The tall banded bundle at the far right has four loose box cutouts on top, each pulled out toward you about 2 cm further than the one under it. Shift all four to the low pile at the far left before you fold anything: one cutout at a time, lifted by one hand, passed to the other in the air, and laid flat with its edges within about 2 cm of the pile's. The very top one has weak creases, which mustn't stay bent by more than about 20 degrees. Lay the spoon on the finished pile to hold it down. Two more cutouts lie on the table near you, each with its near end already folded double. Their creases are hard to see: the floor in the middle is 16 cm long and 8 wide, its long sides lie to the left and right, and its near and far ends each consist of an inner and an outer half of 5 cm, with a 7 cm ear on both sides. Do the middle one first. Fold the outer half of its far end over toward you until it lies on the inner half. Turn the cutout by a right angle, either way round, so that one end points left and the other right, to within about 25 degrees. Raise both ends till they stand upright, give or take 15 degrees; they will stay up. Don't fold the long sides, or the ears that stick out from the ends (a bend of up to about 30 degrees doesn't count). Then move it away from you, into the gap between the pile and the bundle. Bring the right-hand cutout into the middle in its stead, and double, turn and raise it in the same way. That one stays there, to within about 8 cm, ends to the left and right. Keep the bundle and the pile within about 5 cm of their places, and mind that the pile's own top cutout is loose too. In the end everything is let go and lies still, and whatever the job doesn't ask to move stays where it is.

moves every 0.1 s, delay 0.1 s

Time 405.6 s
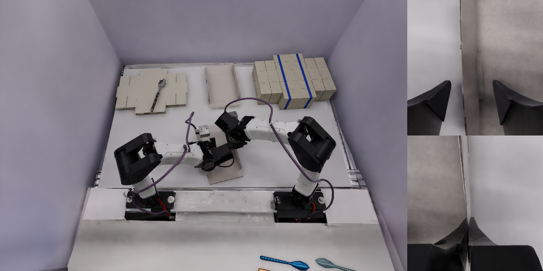C562 R524737356497594535597494524002 L489733349483571569598503521055

R502485504503503501500 L500499502502499499460
R500488504502502501499 L500500502502500499478
R498492504 L500500501501500499483
R497496504
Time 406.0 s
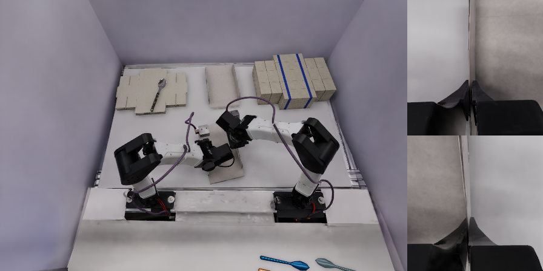C562 R526734356499593537597492522002 L489732349483570570597501522003

R497498503
R496499503 L498501500
R496500503
R496500503
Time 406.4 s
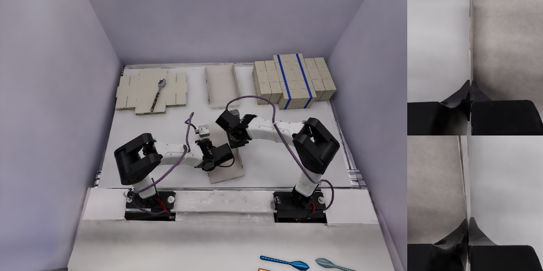C562 R526733356499593537597492522002 L489733349483569570598501522002

R496501502
R496501502
R496501502
R496501502
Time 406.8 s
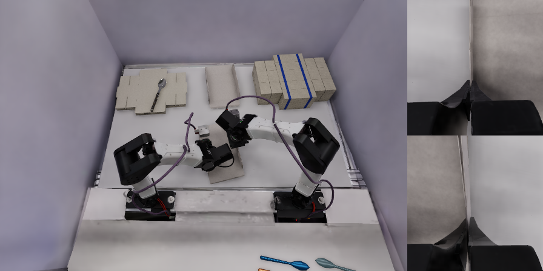C562 R526733356499593537597492522002 L489733349484569570598500522002

R496501502
R496501501
R496501501
R496501502
R496501502
R496501502
R496500501
R496500501
R497500501
R497500502
R498500502
R498500501
R498499501
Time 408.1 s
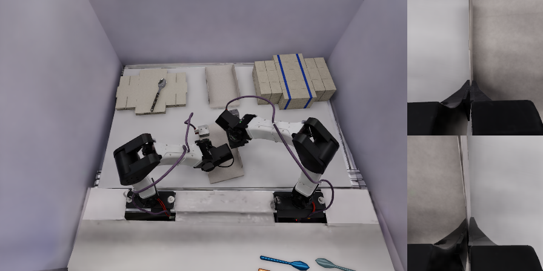C562 R525733356499593537597492522002 L489733349484569570598501522002

R498499501
hold
L502500499
L502500499
R500499501501501500532 L502500499500500499532
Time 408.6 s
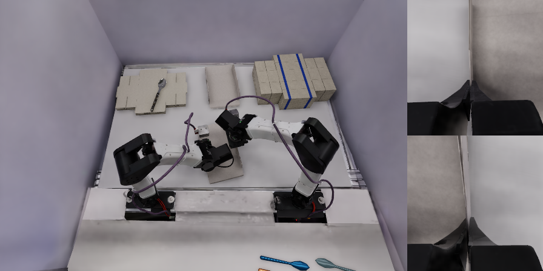C562 R525733356498593537597493523002 L488733349483569570598502522002

R502500500501501499532 L504500500500500498532
R505501499500501498527 L504500500500500498527
R515506491497499493500 L502500500
R519508488496499492500
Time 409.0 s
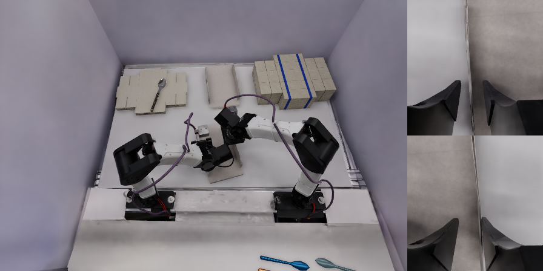C562 R520731359492591541598500520032 L489733349483569570598501522032

R518508488496498492500
R518507489496499492500
R516495490497499494517 L500488499501500499517
R512481493499499498517 L499476499502500498517
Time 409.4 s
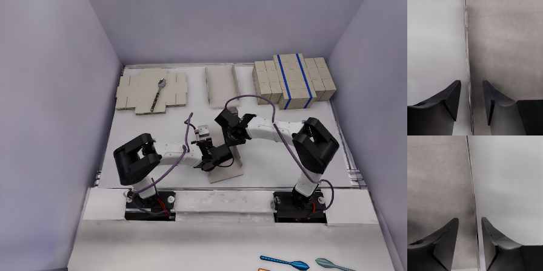C562 R522732358495592539598497520035 L489733349484569570598501522035

R509462496501498502520 L499458499503500496519
R505445500504498506509 L498443500504499495508
R510439502504498508509 L490440501504499496509
R516440504504498508500 L479444501504499498505
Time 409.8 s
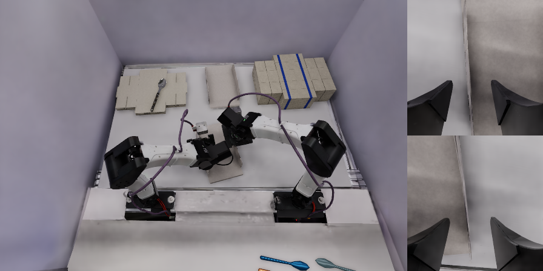C562 R526722355495592540598497521057 L490720349490568573597492521057

R531452502501499505500 L460457500
R541462499500498503500 L449464501501499504500
R540469498499497502500 L446471502500499506500
R538474497499496502500 L446480501499500507500
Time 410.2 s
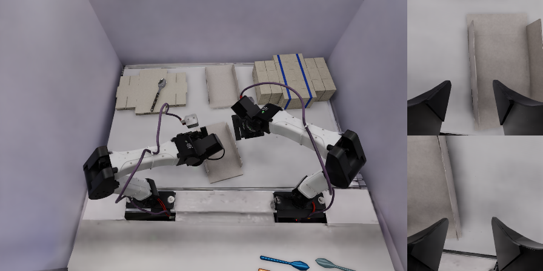C562 R535711357492590542598500518059 L482707349493566575596485522060

R526483495498495501500 L458492497497502509500
R517491494497495500500 L469500496496503509500
R507497494497495500500 L482504497496503509500
R501499496498495501500 L488507497496502508500
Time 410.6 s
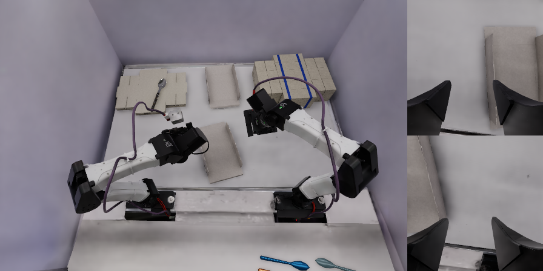C562 R545705357493591541598499519059 L471701350492565575597487522060

R499498498499496502500 L491507498497501507500
R498497499500497503500 L492506499497500505500
R498497499500498503500 L493506499497500505500
R498497499500498503500 L493506499497500505500
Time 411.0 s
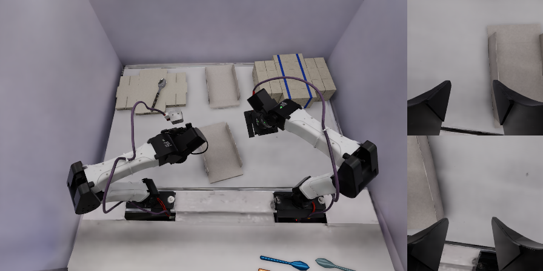C562 R545705356492591540598499521059 L471701349491566575597489521060

R498497500 L494505499498500504500
R498499500 L496504500499500503500
L498503500
hold
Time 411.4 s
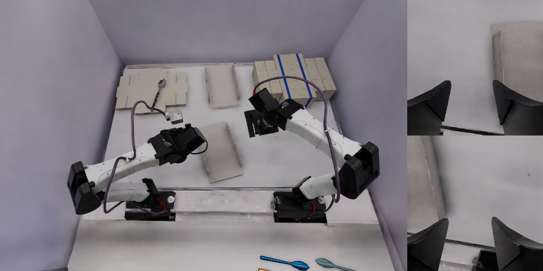C562 R545705356490591540598501522059 L469702349489567574597492521060

hold
R499499502
R499499502
R499499502
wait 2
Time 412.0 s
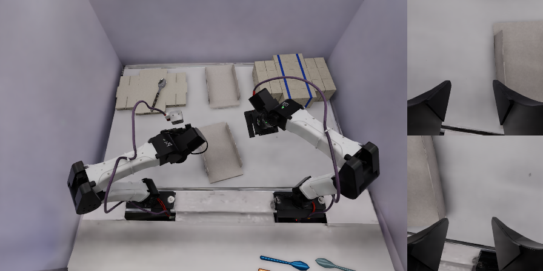C562 R545705356489591540597502522059 L469703349489567574598493521060

hold
hold
hold
hold
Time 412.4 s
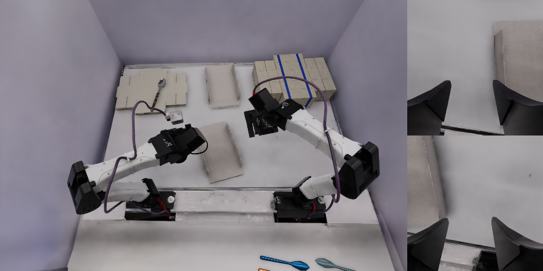C562 R545705356489591540597502522059 L469703349489567574598493521060

hold
hold
hold
hold
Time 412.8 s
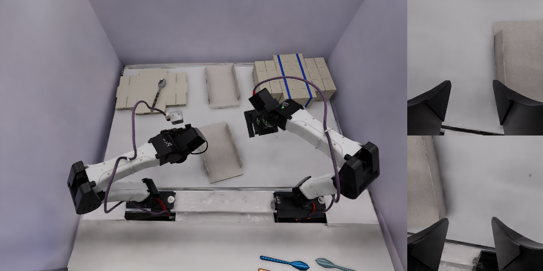C562 R545705356489591540597502522059 L469703349489567574598493521060

hold
hold
hold
hold
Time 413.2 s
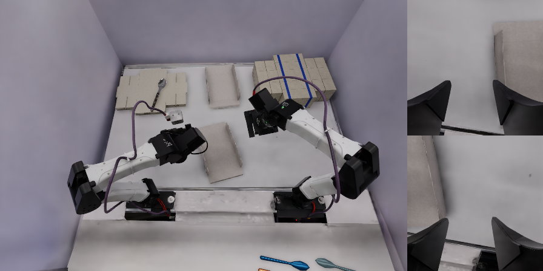C562 R545705356489591540597502522059 L469703349489567574598493521060

done
